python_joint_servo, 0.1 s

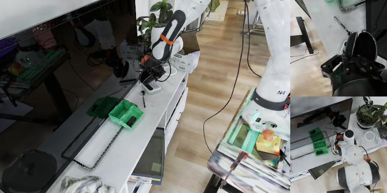R joints 4 36 -6 -119 4 160 90, 589 -22 123, 6 -1 -100, 100 -6 6, 13. Camera 46 781 817, 46 -59 -66, -79 -61 -1
arm.servo_j([0.066, 0.629, -0.101, -2.085, 0.067, 2.791, 1.567])
arm.gripper.move(0.013)

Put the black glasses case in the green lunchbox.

arm.servo_j([0.140, 0.583, -0.106, -2.137, 0.051, 2.808, 1.620])
arm.gripper.move(0.000)
